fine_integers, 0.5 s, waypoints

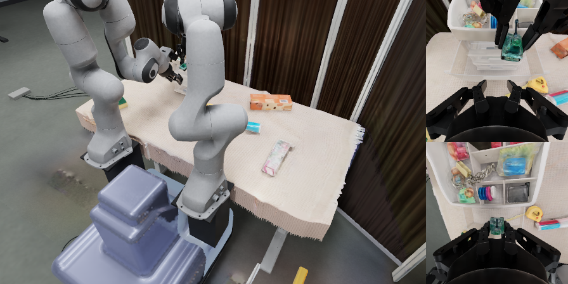R 476 160 226, -8 20 -98, -7 -98 -19, 31. L 415 190 151, 58 -3 -81, -4 -100 0, 53. Camera -586 -591 875, 64 35 -68, 49 -87 0
47565,16029,22630,-29419,947,1225,3143,41545,19027,15083,29783,-635,9524,5335

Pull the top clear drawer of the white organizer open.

48179,16067,23261,-29730,639,1057,5,41649,19078,14994,29779,-634,9402,4855
